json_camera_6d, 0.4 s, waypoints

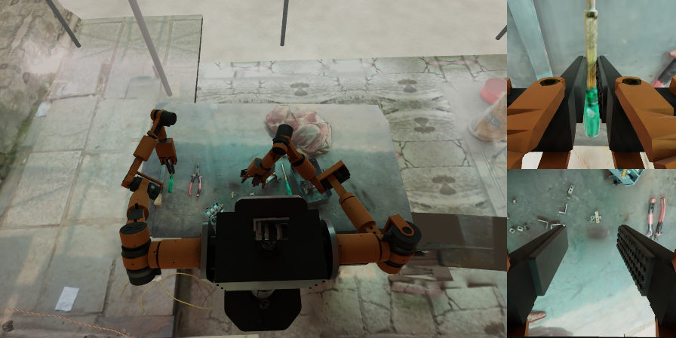R -20 56 1209, -33 37 87, -93 -30 -22, 44. L -414 9 1426, 2 74 67, 100 -3 1, 8. Camera 1322, -1 -46 -89
{"right": {"position": [-0.020, 0.056, 1.209], "rotation": [-0.184, 0.877, -0.444, -0.928, -0.304, -0.217], "gripper": 0.044}, "left": {"position": [-0.414, 0.009, 1.426], "rotation": [-0.032, -0.672, 0.740, 0.999, -0.033, 0.013], "gripper": 0.008}}

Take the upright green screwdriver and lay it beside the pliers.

{"right": {"position": [-0.019, 0.058, 1.211], "rotation": [-0.179, 0.881, -0.438, -0.929, -0.299, -0.220], "gripper": 0.045}, "left": {"position": [-0.414, 0.018, 1.445], "rotation": [-0.033, -0.672, 0.740, 0.999, -0.036, 0.013], "gripper": 0.000}}
